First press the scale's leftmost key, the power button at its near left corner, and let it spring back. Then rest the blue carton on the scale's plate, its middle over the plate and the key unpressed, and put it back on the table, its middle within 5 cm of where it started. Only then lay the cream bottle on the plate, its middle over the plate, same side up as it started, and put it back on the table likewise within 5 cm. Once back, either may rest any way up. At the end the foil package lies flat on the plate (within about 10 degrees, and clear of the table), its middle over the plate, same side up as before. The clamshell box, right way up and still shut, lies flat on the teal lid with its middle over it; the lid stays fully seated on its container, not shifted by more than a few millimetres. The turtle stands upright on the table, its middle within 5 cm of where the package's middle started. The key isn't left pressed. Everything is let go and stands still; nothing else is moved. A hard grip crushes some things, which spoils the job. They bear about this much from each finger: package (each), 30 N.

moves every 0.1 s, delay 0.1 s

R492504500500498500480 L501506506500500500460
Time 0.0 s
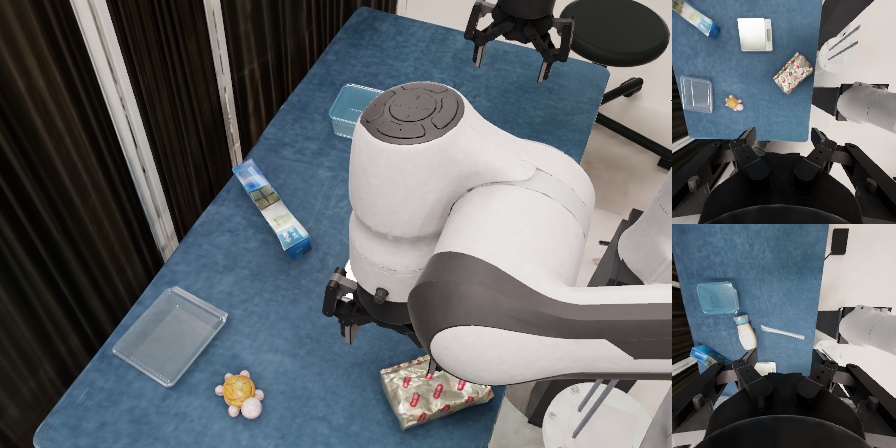C551 R560658451501600499592499461085e668573406 L511659336502600498592497461085e618573292

R485509499500496500480 L502512512500500500460
R467519498500491500485 L504526526500500500460
R455526498500488500494 L505535534501499500460
R445531498500487500500 L506542541501499501460
R443532498499486500500 L506543542501499501460
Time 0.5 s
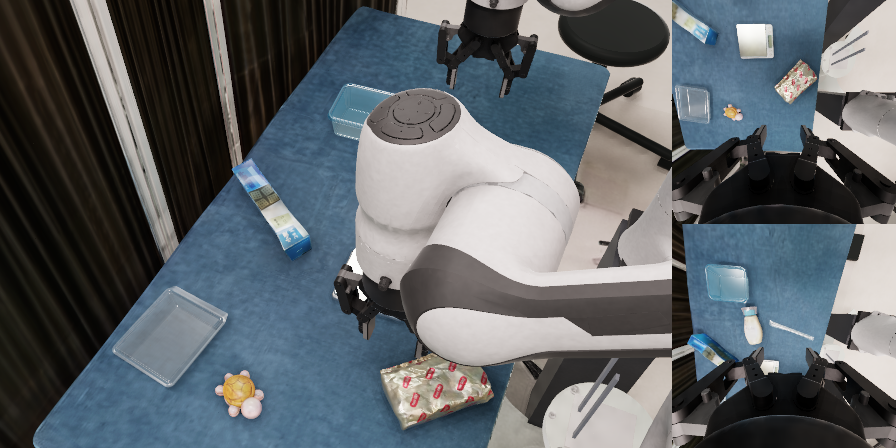C551 R547666450501600500597499475066e655568412 L513670347502600498592497461049e612570294

R442531497499485500500 L507543543500499501460
R442530497500485500500 L506543544500500500466
R442531497500485500500 L506543543501500500475
R443532498500485500500 L506543543501499500484
R443532499500485500500 L506543543501499501494
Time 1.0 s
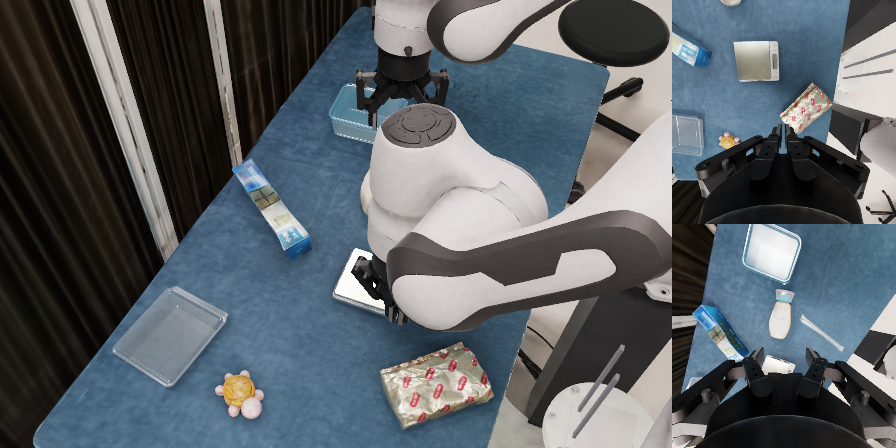C551 R518683448501600500600499502066e621567423 L517692369501600499592498461004e593565306

R442532499500485500500 L506543544
R442531497500485500500 L504539540
R443531498500485500500 L503535535
R443532498500485500500 L501524524
R442532498500485500500 L502516516
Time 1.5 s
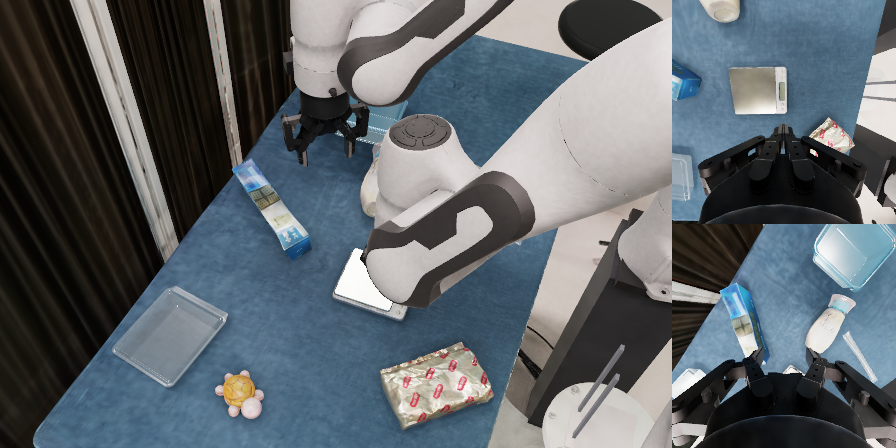C551 R489700446500600500595500530066e592578429 L520712388501600500592499461001e571568322

R447529498500487500500 L500505506
R452526499500488500500 L500501502
R468516500501492499500
R480510500500495499500
R493503499
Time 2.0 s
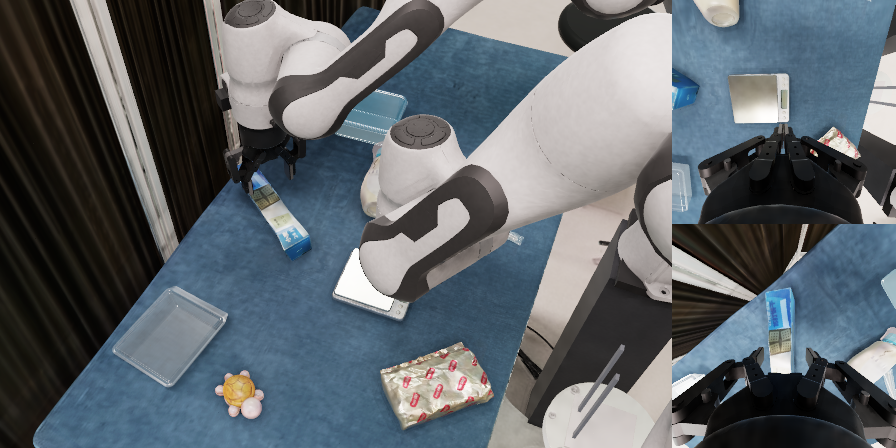C551 R467713445500600500587500549066e573595433 L521715391501600500592499461001e567570325

R498500500
hold
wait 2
R500511499 L501510499500498501499
R501522499500498500500 L502520499501497501499
R500532499 L502530500
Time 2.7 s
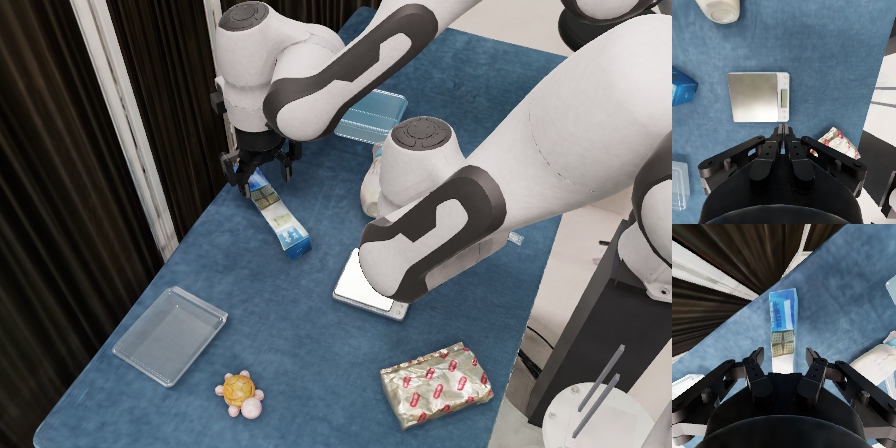C551 R466715445501600499586500550066e571597433 L521716391500600499593500463001e565570326

R500533500 L500530500501498500499
R499523501 L498521501
R499515501 L499514502
R498506501 L500508502
R499502501 L499508501
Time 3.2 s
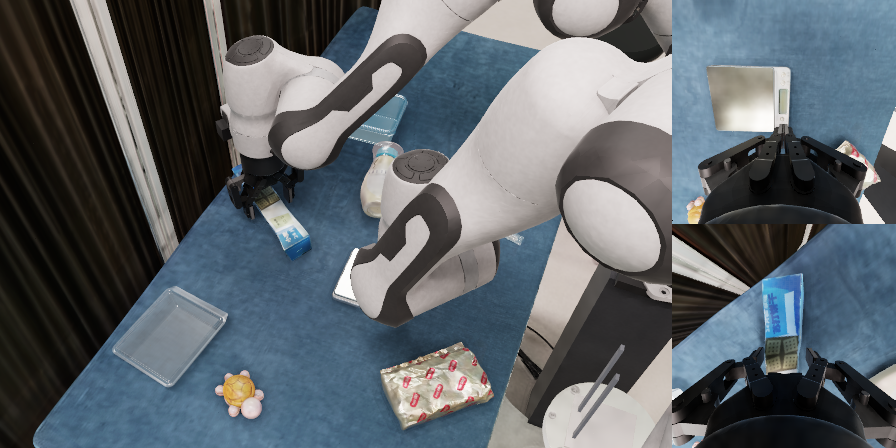C551 R467727445501600499586500551066e567603434 L522728390500600500594500465001e557575331

L499505501
L499505501
L499505501
L499505501
L499505501
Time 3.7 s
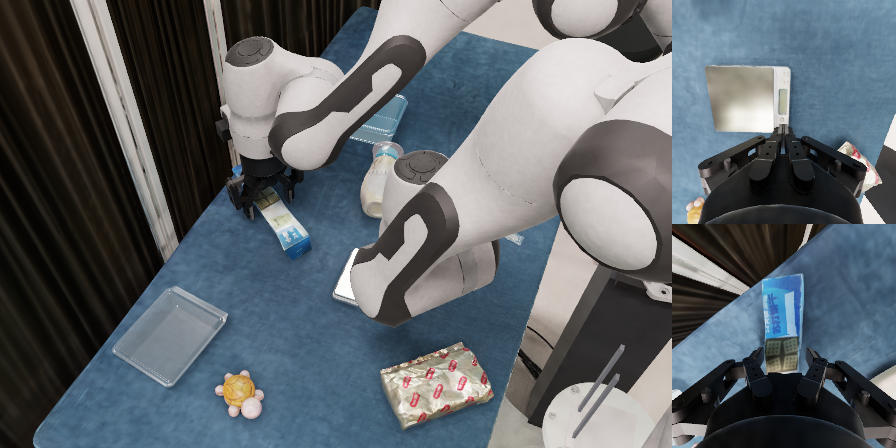C551 R467728445501600499586500551066e567603434 L522728390499600500594501465001e557575332

L499505501
L499505501
L499505501
L499505501
L499505501
L499505501
L499505501
L499505501
R500500500500500500473 L499493501
R500499500500500500473 L499481501
R500499500500500500477 L499466500
R500499500500500500486 L501459499
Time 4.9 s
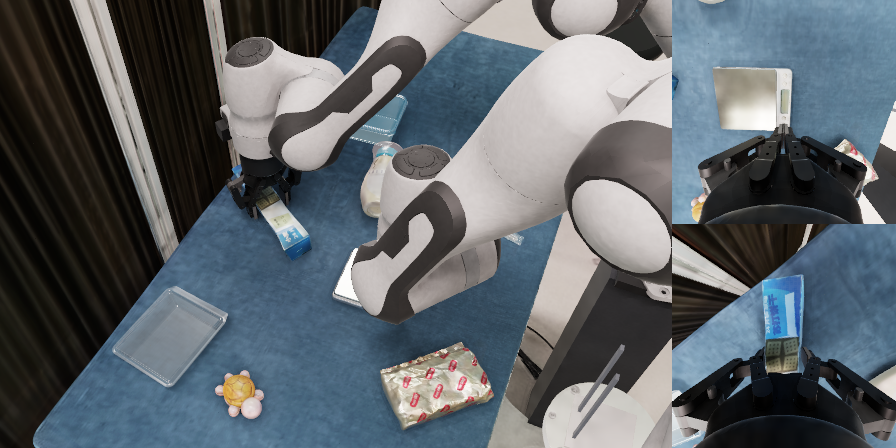C551 R466728445500600500586500551047e567603434 L521724391499600501594501466001e559573330

R500500500500500500495 L500471491501504499499
L496484484502508497499
R500490499 L490493470505518494499
R500480499 L486491465508527492499
R501472500 L484488458510532491499
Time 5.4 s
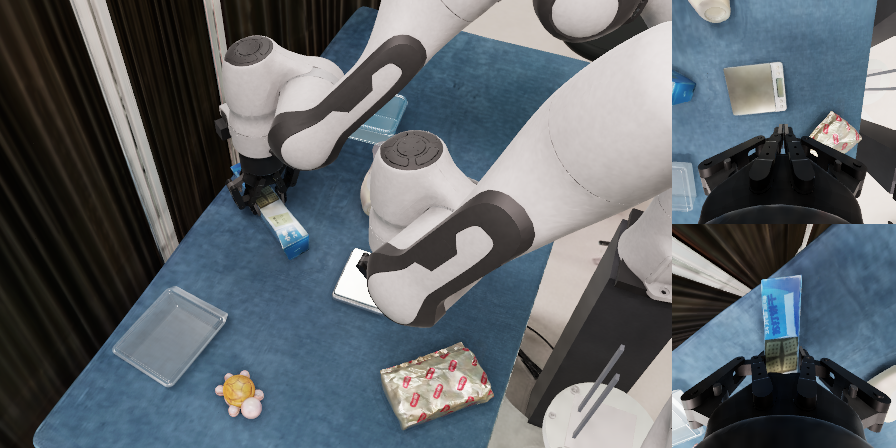C551 R466726445500600500586500551038e567603433 L518712383504600504587499450001e570568321

R502471500 L481488450511536490499
R502485500 L480489447511537489499
R502496499 L479488446512538489499
L483489458510530491499
L488491470507521493499
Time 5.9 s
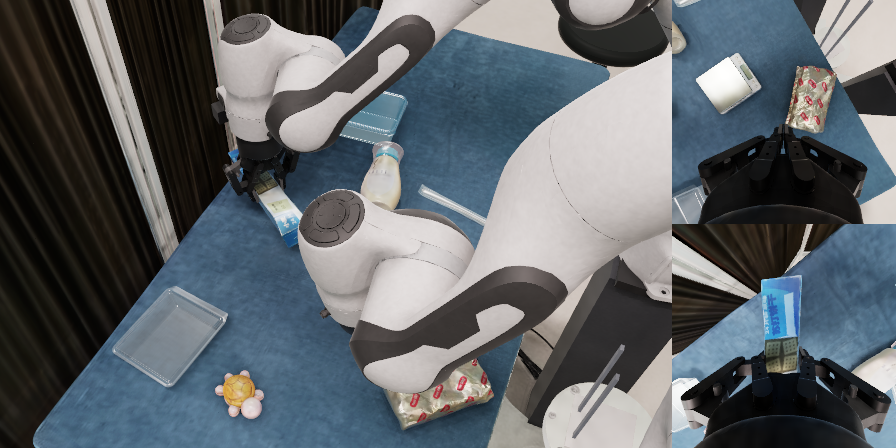C551 R466718445501600500586499551038e570599433 L511708363521597511551498414001e572566315

R499497500 L495496488503509497499
R500497500 L501501502
R500498500 L502502504
hold
hold
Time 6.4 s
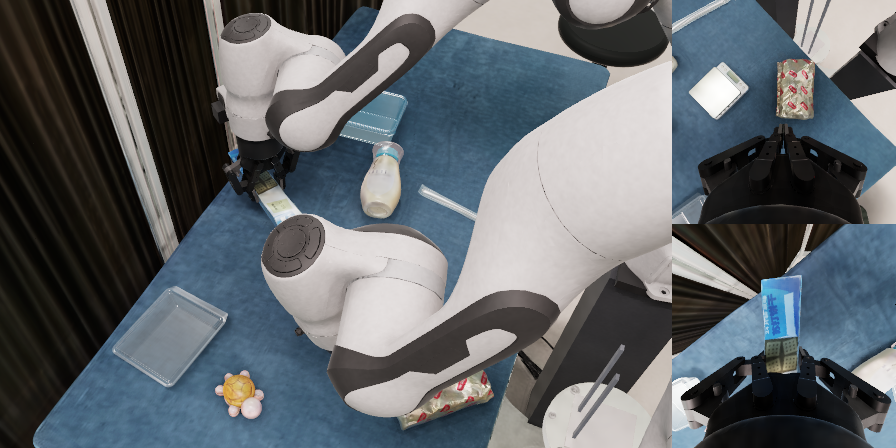C551 R466718445500600500586500551038e570598433 L509707357527596511539500408001e571566313

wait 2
R507499494
R514499488
R528499476
R537500469
R545501463
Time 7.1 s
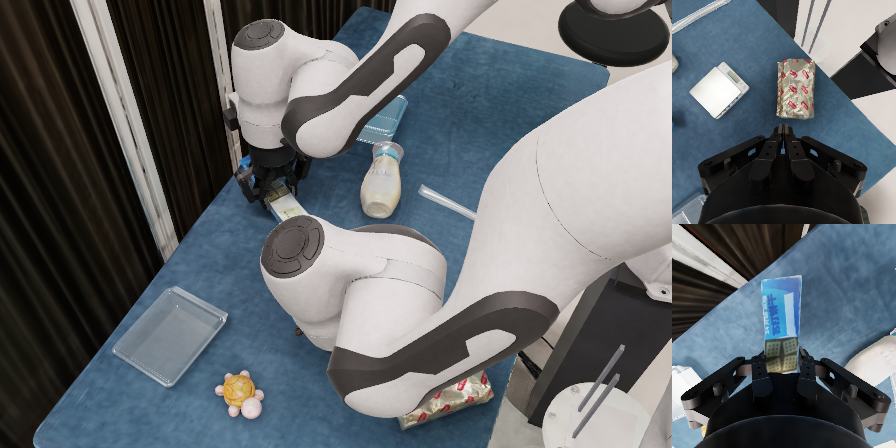C551 R474717438501600499586500552038e574593431 L509707357527596512539500408001e571566313

R545500462
R545500462
R545500462
R544500463
R542500465
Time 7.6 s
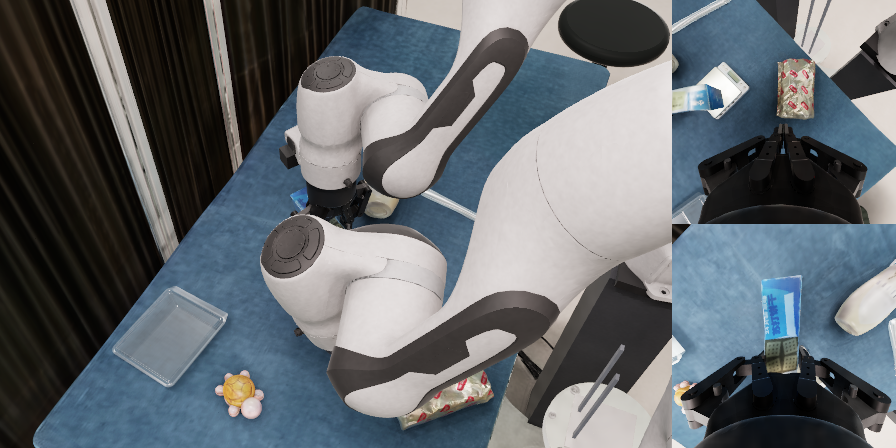C551 R497718418501600499586499552038e586581424 L509707357527596512539500408001e571566313

R531502474
R522505482
R508510494
R501513499
R497510501
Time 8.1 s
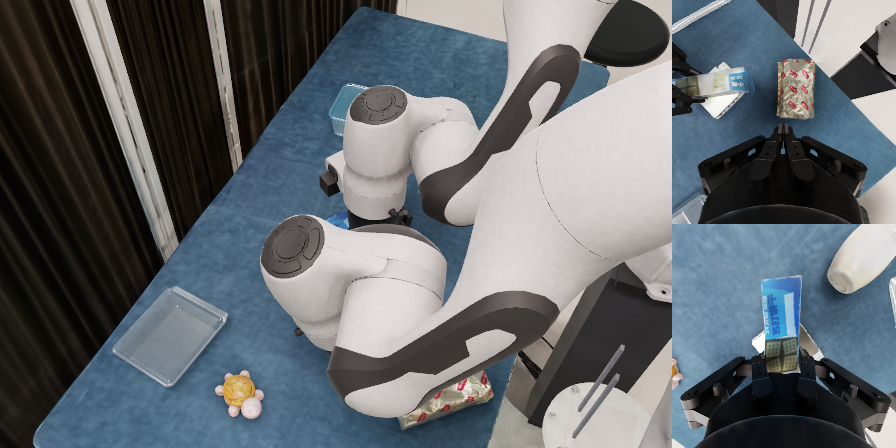C551 R510720408501600499586500551038e592577420 L509707357527596512539500408001e571566313

R497507501
R498502500
hold
hold
hold
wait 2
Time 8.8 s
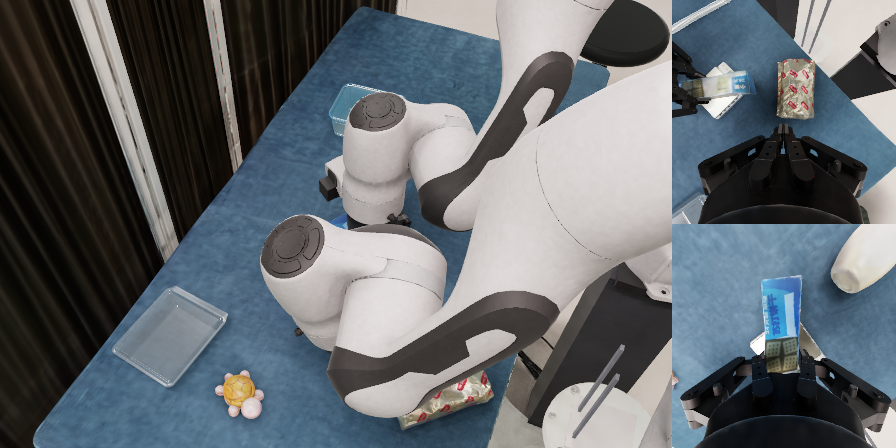C551 R510722408500600500586500551038e590578420 L509707357527596512539500408001e571566313

hold
hold
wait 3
R500500500500500500527
R500499500500500500527
R500499500500500500524
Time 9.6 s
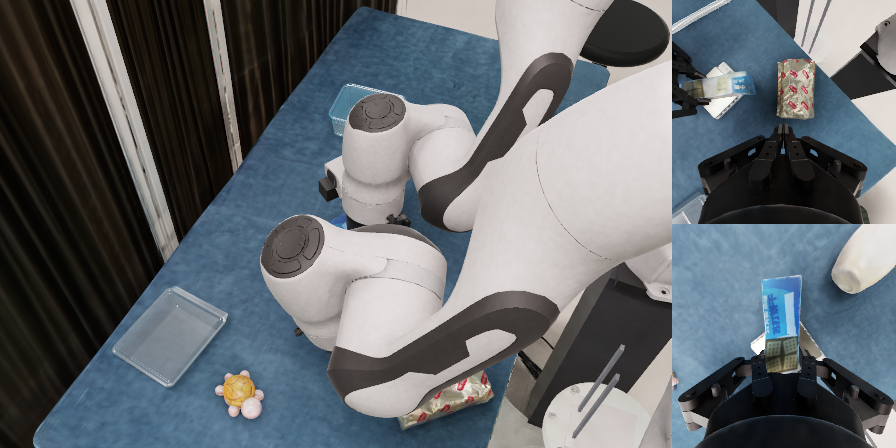C551 R509722408500600500586500551046e590578420 L509707357527596512539500408001e571566313

R500499500500500500515
R500500500500500500506
hold
hold
hold
hold
R500501500
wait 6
R500500500500500500473
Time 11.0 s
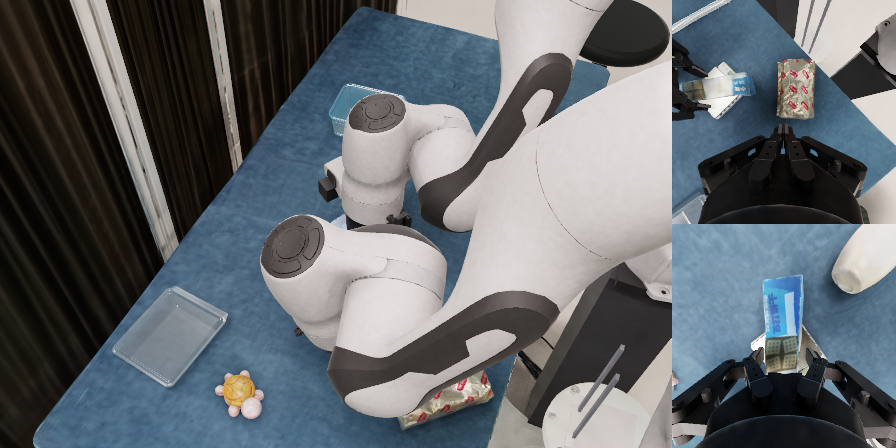C551 R509723408500600500586500551065e590578420 L509707357527596512539500408001e571566313

R500500500500500500473
R500500500500500500477
R500499500500500500486
R500500500500500500495
R500501500
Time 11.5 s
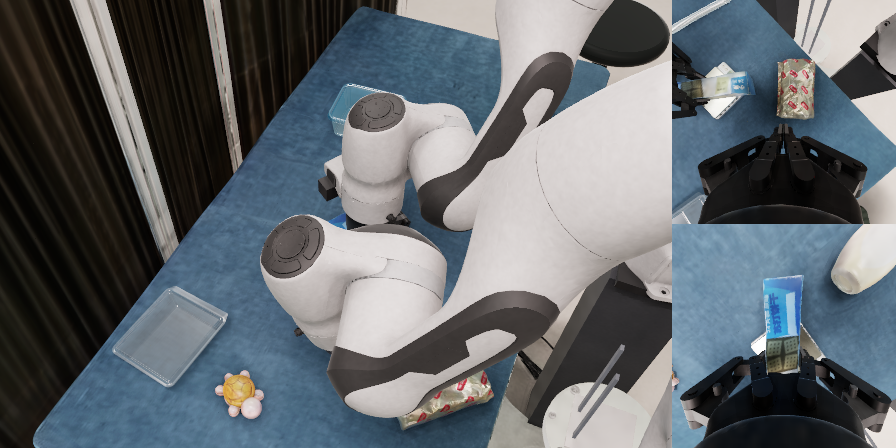C551 R509722408500600500586500551038e591578420 L509707357527596512539500408001e571566313

R500492500
R501483500
R501475500
R502474500
R502486500
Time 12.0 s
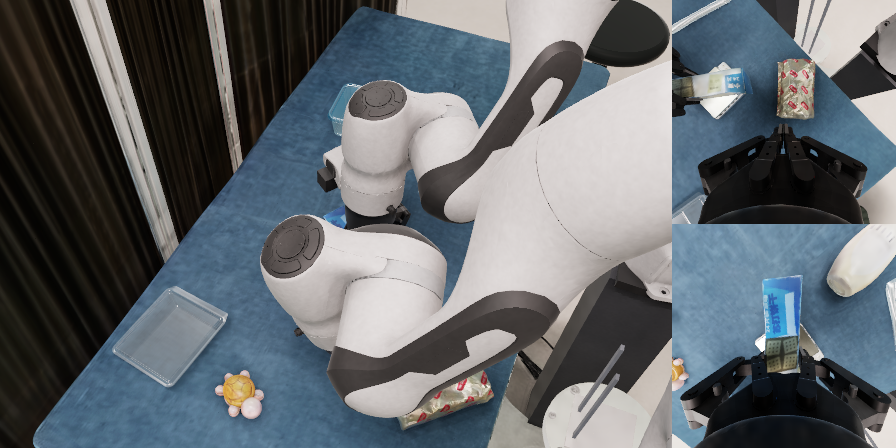C551 R509716408500600500586500551038e594576420 L509707357527596512539500408001e571566313

R502497500
R502501500
hold
R500498500
R500498500
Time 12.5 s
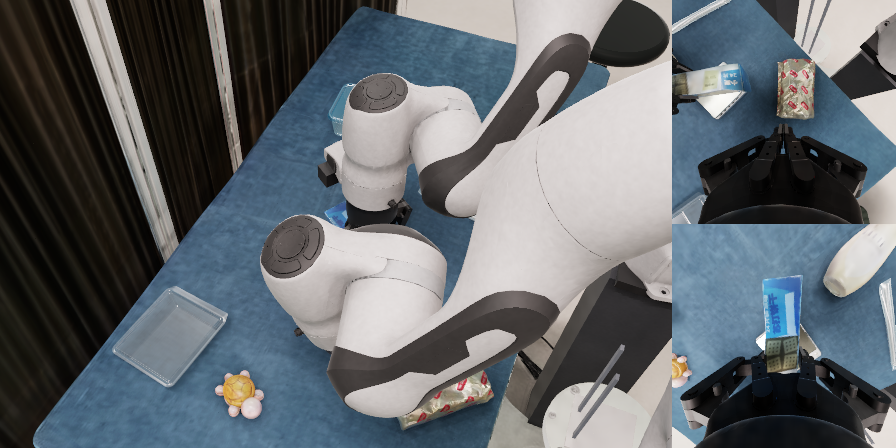C551 R509714408500600500586500551038e596575420 L509707357527596512539500408001e571566313

R500498500
R501498500
hold
hold
hold
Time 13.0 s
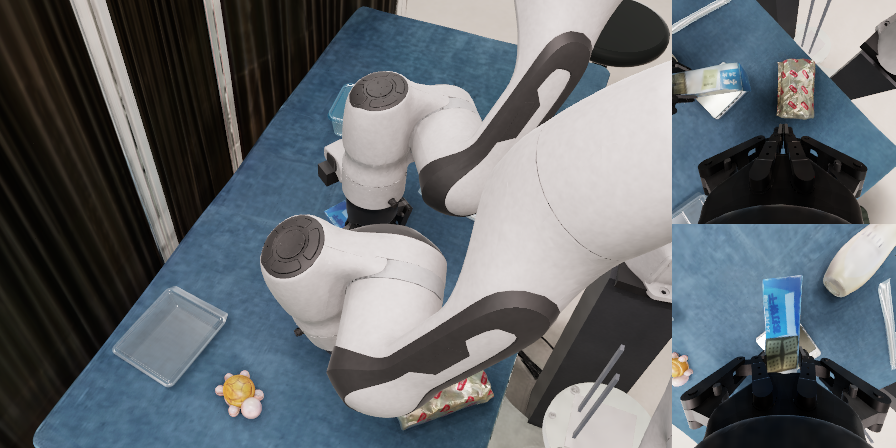C551 R509714408500600500586500551038e596575420 L509707357527596512539500408001e571566313

hold
R493501506
R486502512
R471505524
R462509532
R454510538
R453510539
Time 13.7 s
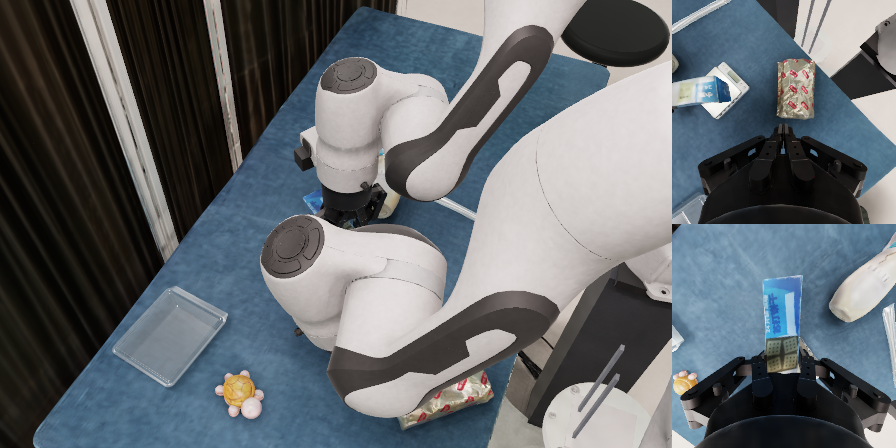C551 R498716418500600499586501551038e589579423 L509707357527596512539500408001e571566313

R452508538
R453508538
R454509538
R455510537
R465511528
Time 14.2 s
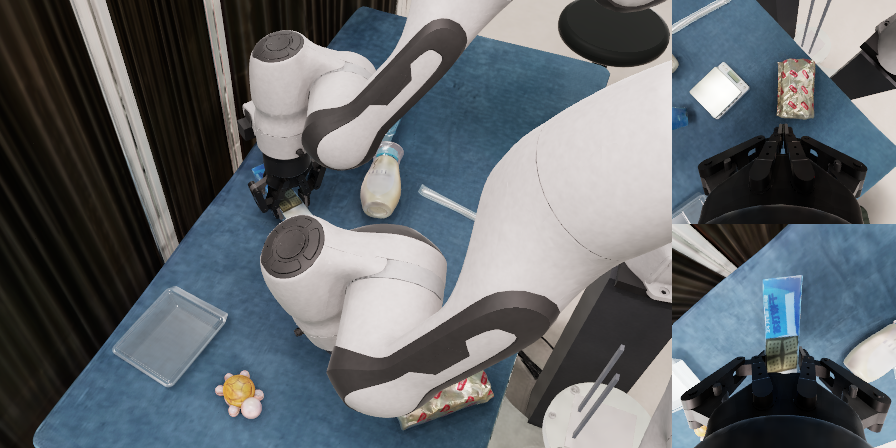C551 R475720438500600499586501551038e575592431 L509707357527596512539500408001e571566313

R475511519
R490512507
R496512502
R500510501
R499507501
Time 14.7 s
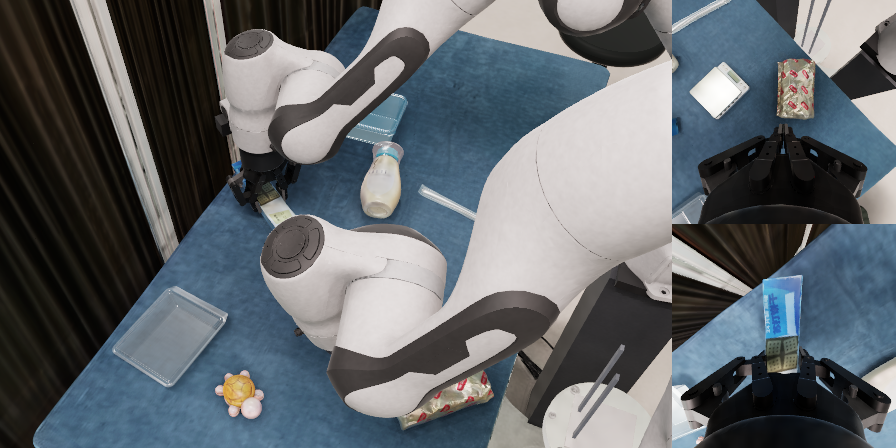C551 R467725445500600499586500551038e568602434 L509707357527596512539500408001e571566313

R499504501
R499502501
R499502501
R499502501
R499502501
R499502501
R499501501
hold
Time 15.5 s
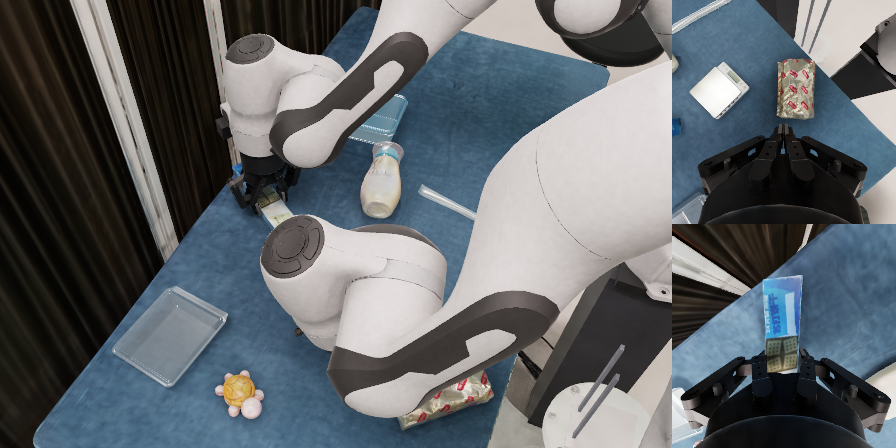C551 R467726445500600500586500551038e568603434 L509707357527596512539500408001e571566313

hold
hold
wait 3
R500500500500500500530
R500500500500500500530
R500499500500500500526
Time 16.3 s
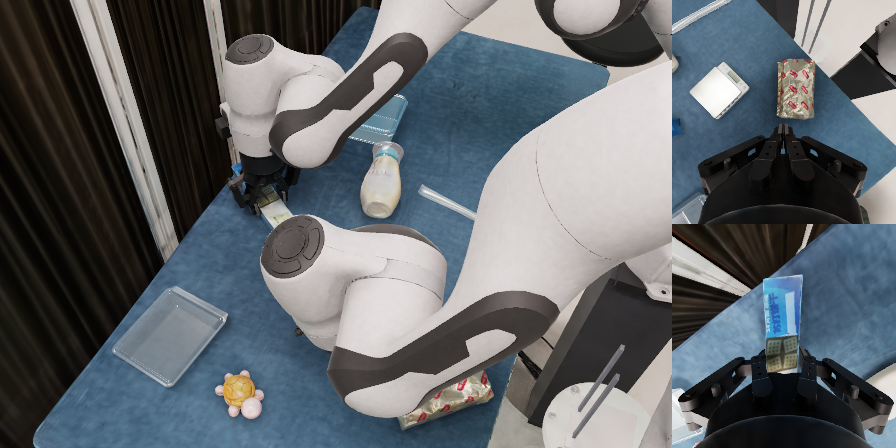C551 R466726445500600500586500551046e567603434 L509707357527596512539500408001e571566313

R500499500500500500517
R500488500500500500508
R500476500
R505463500
R509460500500501500500
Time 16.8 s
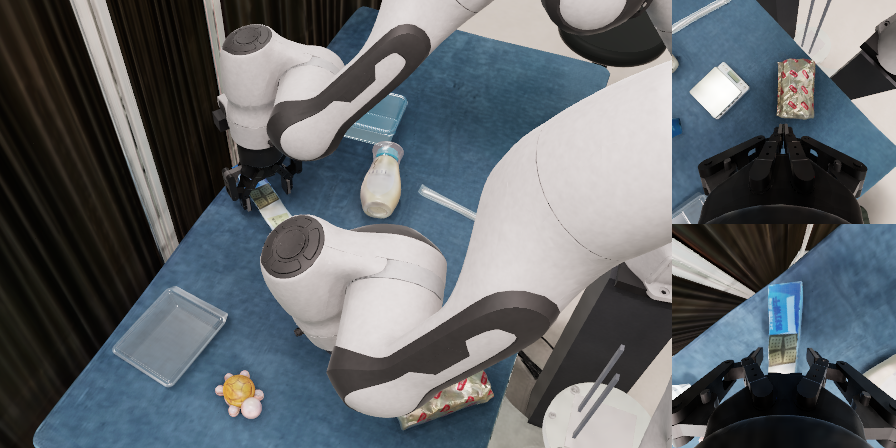C551 R466720445500600500586500551068e570600434 L509707357527596512539500408001e571566313

R526476504499509500500
R539491508499517500500
R556502513500522500500
R562500513500524501500
R566498512500524501500
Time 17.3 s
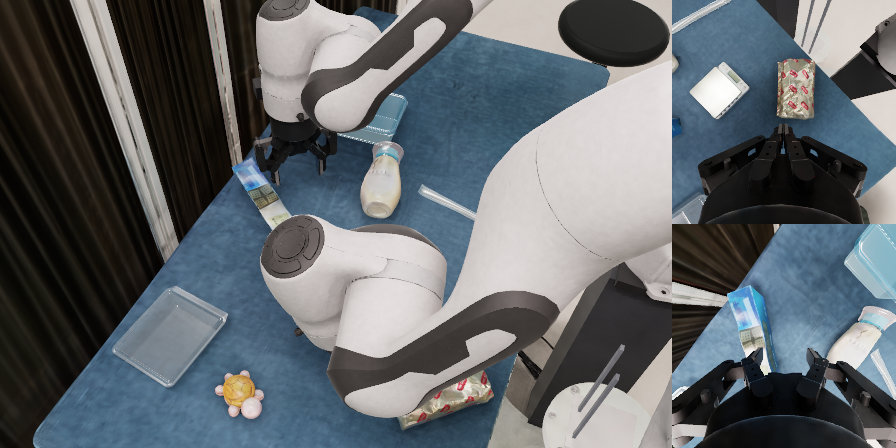C551 R483712450501600500596499527068e581586432 L509707357527596512539500408001e571566313

R565498513500524501500
R560501513500523501500
R556501512500522501500
R538506508500514501500
R522511503500507501500
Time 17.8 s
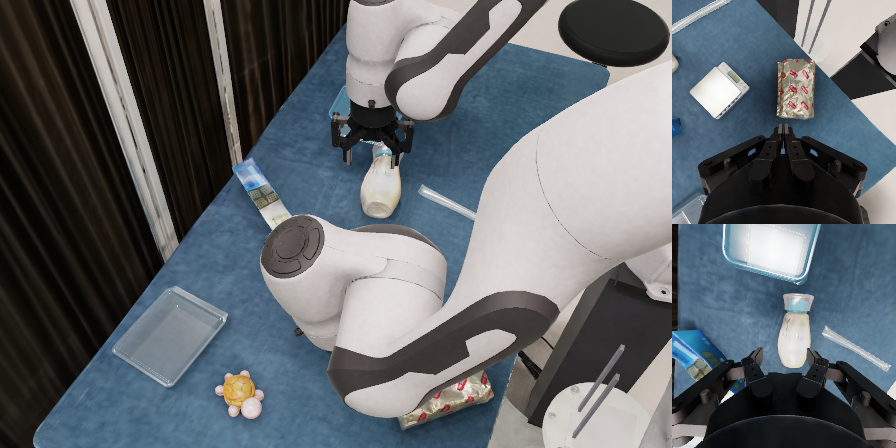C551 R514712457501600500599499486068e598574430 L509707357527596512539500408001e571566313

R505510499
R501505500
hold
hold
hold
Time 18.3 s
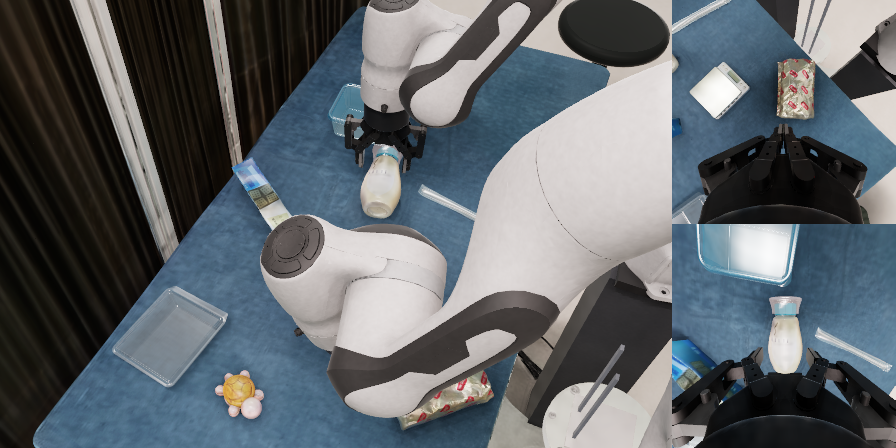C551 R517714457500600500598500481068e598574431 L509707357527596512539500408001e571566313

hold
R501510499499499500517
R501521499500499500517
R500533500500500500513
R499536500
R498526500
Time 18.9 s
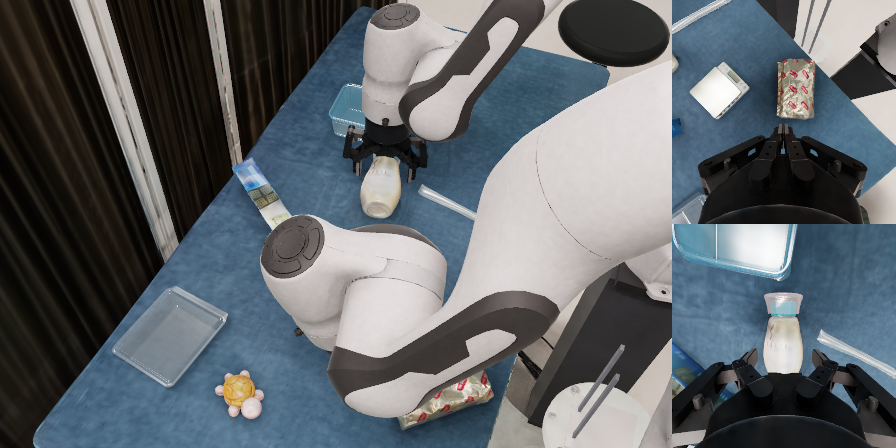C551 R518723457501600500598499482085e594577432 L509707357527596512539500408001e571566313

R497517500
R498507500
R498503500
hold
hold
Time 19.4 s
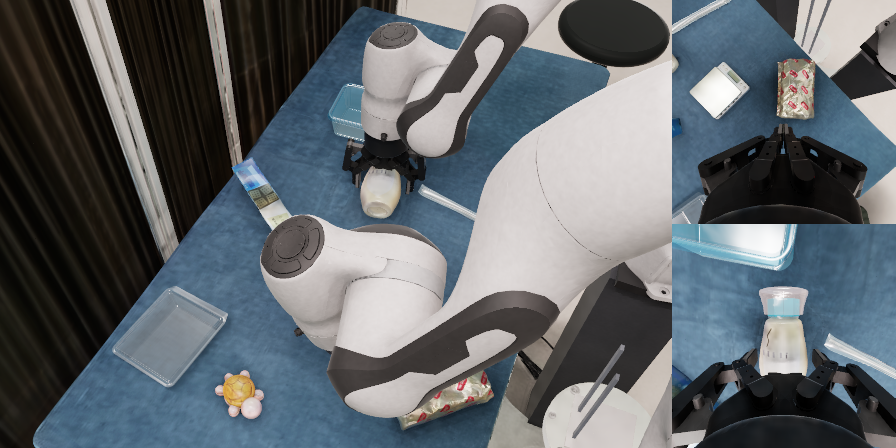C551 R518729457501600500598499482085e589580434 L509707357527596512539500408001e571566313

hold
hold
R500501500500500500460
R500500500500500501460
R499500500500500501460
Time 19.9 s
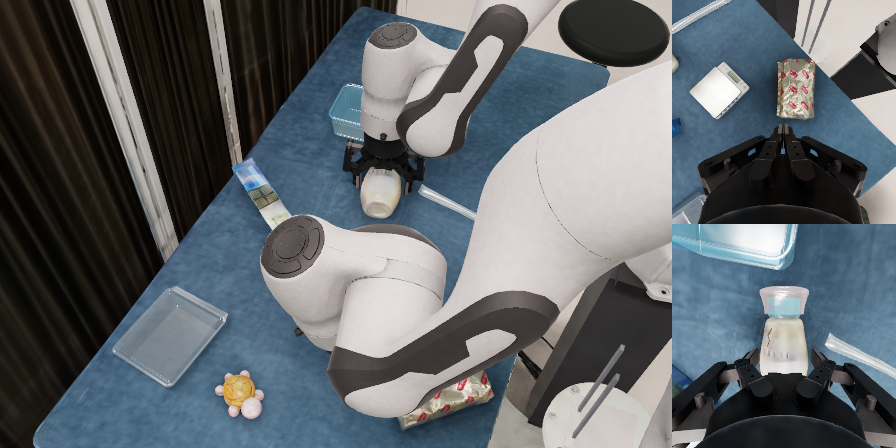C551 R517730457501600500598499482076e589581434 L509707357527596512539500408001e571566313

R500500500500500500460
R501501500500500500460
R501502500500500500460
R501491498500500500460
R500480496500500500460
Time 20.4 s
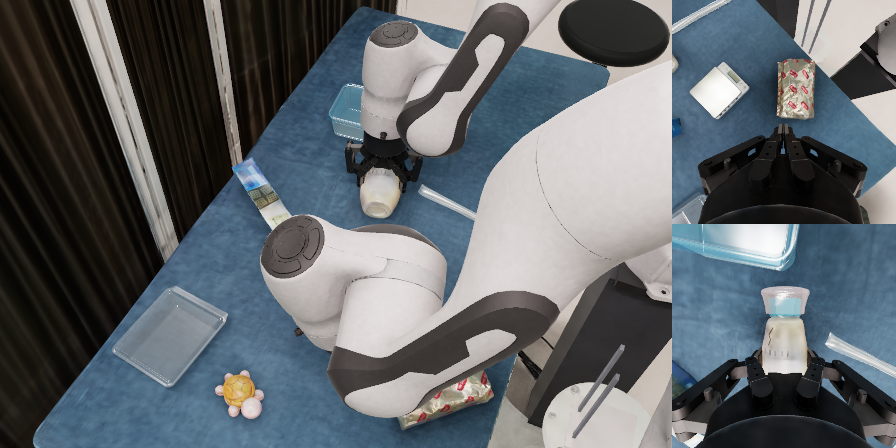C551 R517729457500600500598500482060e590580433 L509707357527596512539500408001e571566313

R498472482
R496470469
R495484450
R494495443
R492499439
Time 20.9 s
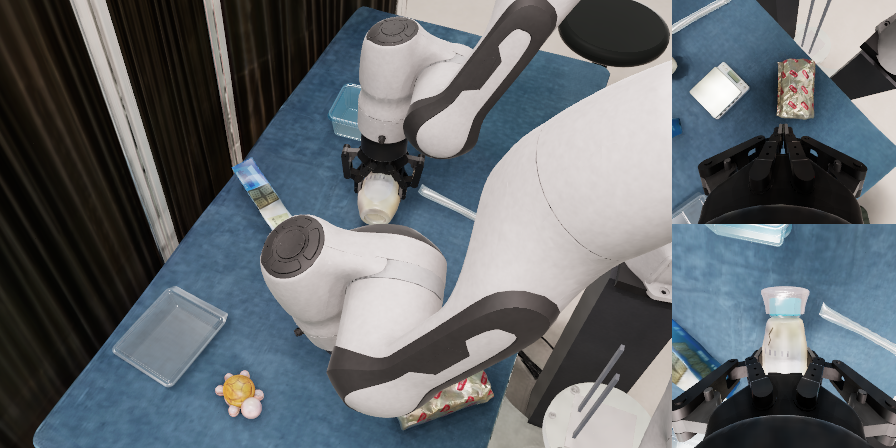C551 R515720442500600499598500482060e595575427 L509707357527596512539500408001e571566313

R490497440
R490497443
R491498444
R493501457
R494503469
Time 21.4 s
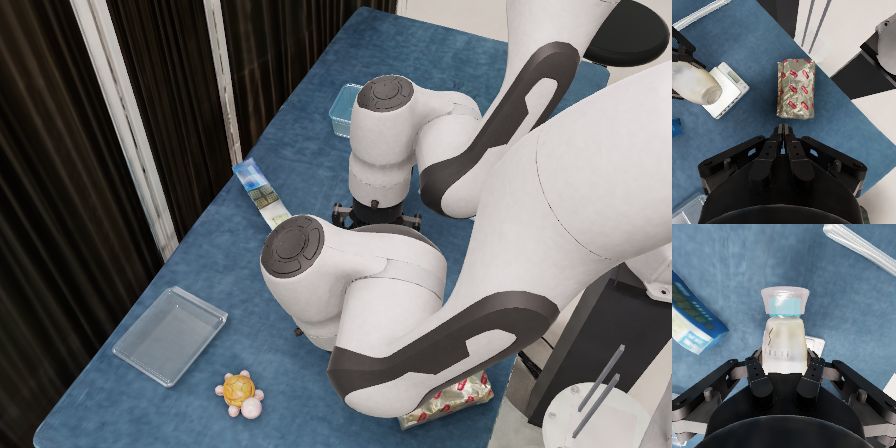C551 R511720411500600499598500482060e593576419 L509707357527596512539500408001e571566313

R496507489
R497510498
R499508502
R499503502
R499499501
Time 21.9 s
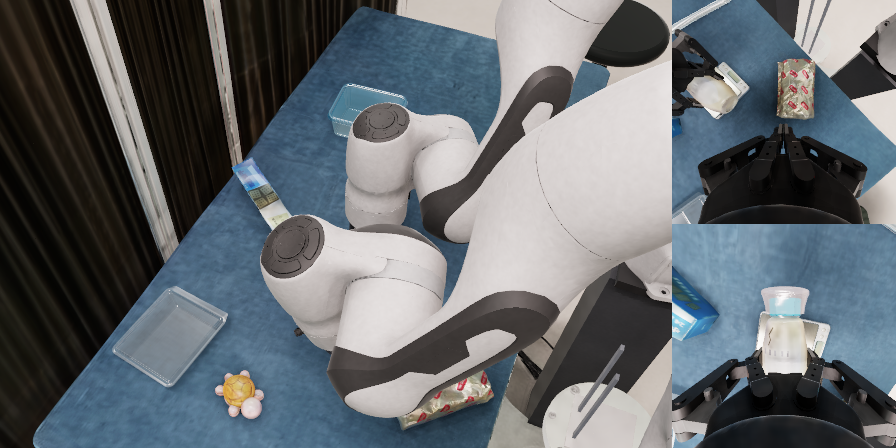C551 R511725406500600500598500482060e589579417 L509707357527596512539500408001e571566313

R499499501
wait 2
R499499501500500500525
R499499501500500500525
R499499500500500500525
R500498499500499500517
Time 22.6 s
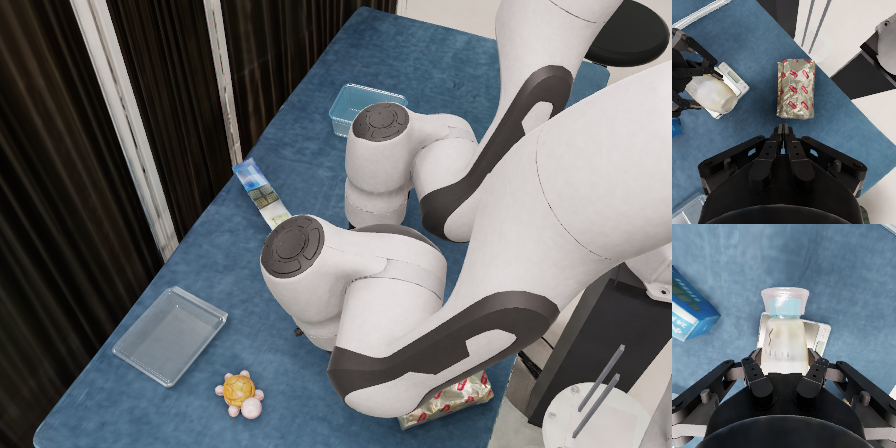C551 R510724406500600500598500482072e589579417 L509707357527596512539500408001e571566313

R501499499500499500509
hold
R501500500
hold
hold
hold
hold
R500501500
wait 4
R500501500500500500460
R500501500500500500460
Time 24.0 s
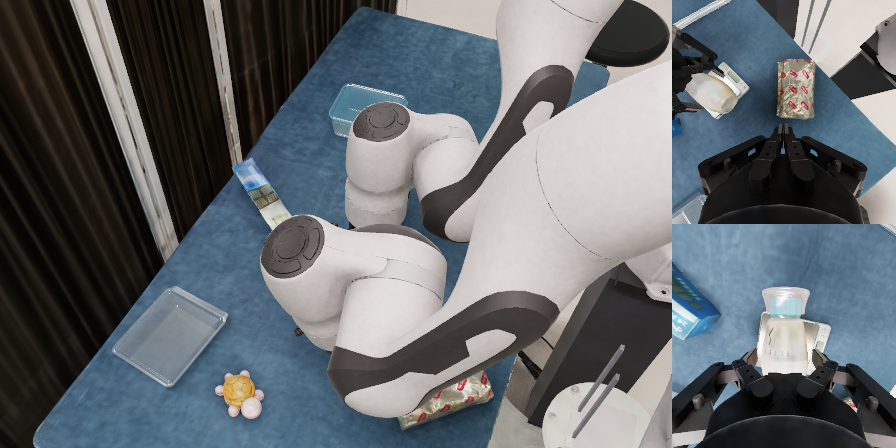C551 R510724406500600500598500483083e590579417 L509707357527596512539500408001e571566313

R500500500500500500460
R499499500500500500460
R500500500500501500460
R500501500500501500460
R501493506500500500460
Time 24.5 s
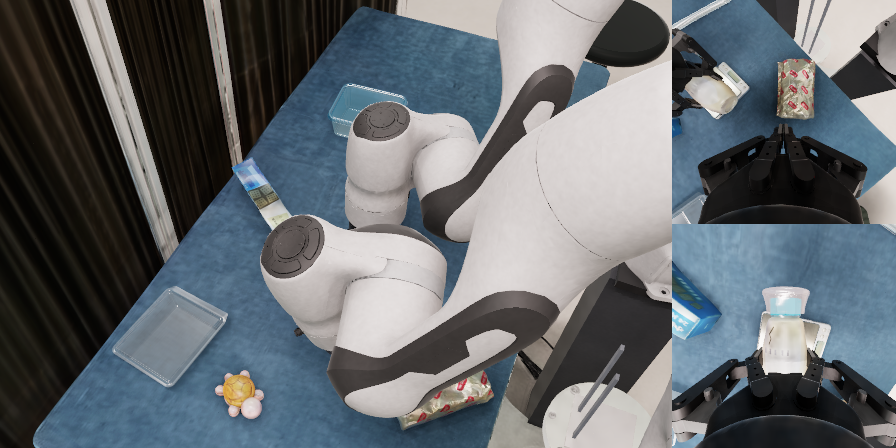C551 R510724406500600500598500482060e590578417 L509707357527596512539500408001e571566313

R501485511500500499460
R504483531
R506485545
R510494558
R510498560
